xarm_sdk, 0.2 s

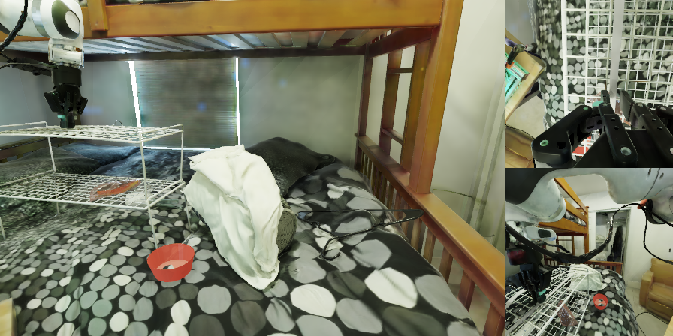R 305 556 373, -17 -11 -98, 74 64 -20, 19. Camera 224 -469 501, 57 76 -30, 80 -60 -1
arm.set_servo_cartesian([304.6, 555.9, 373.3, -168.6, -1.4, 130.3])
arm.set_gripper_position(187)

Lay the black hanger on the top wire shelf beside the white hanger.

arm.set_servo_cartesian([305.9, 557.4, 395.1, -168.5, -1.5, 130.3])
arm.set_gripper_position(270)
